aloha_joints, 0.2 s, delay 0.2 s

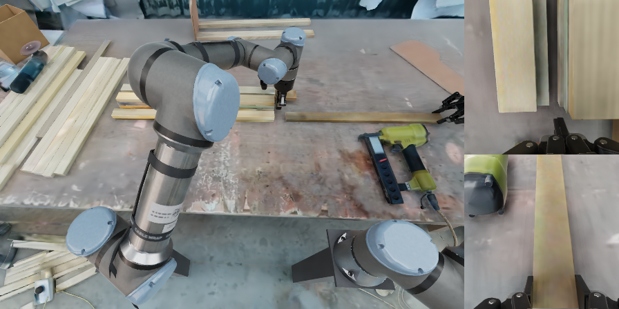R joints -129 -147 -51 -99 120 -137, 554 -797 22, -1 65 -76, 100 1 0, 45. L joints -121 -134 -71 -65 90 -121, 578 -143 40, 0 0 -100, 100 0 0, 1. Camera -109 -1 757, 52 5 -85, 5 -100 -3
[-2.111, -2.344, -1.234, -1.135, 1.568, -2.108, 0.01, -2.247, -2.573, -0.894, -1.735, 2.089, -2.396, 0.51]

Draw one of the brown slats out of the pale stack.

[-2.108, -2.358, -1.206, -1.146, 1.568, -2.105, 0.00, -2.254, -2.586, -0.875, -1.743, 2.086, -2.400, 0.05]
